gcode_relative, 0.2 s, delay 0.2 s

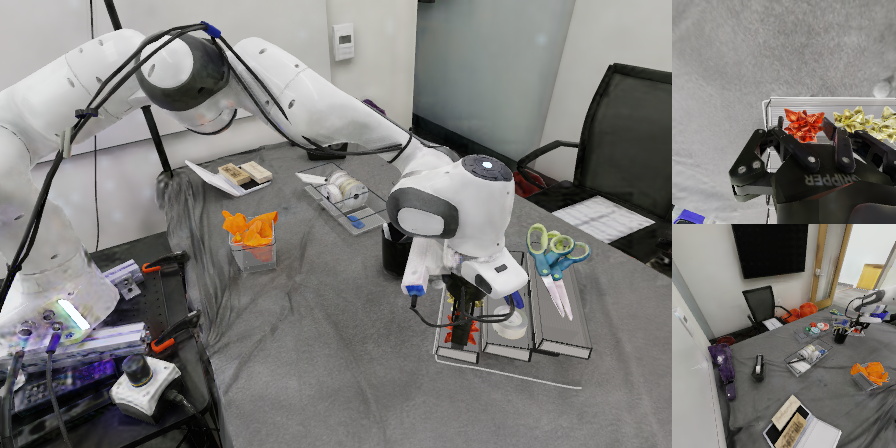R 637 -378 17, 0 0 -100, 72 70 1, 66. Camera 246 -732 618, 33 75 -57, 89 -44 -7

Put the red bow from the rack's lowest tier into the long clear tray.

G91 G1 X1.8 Y-0.5 Z-1.1 A-0.1 B-0.1 C0.2 S65.6
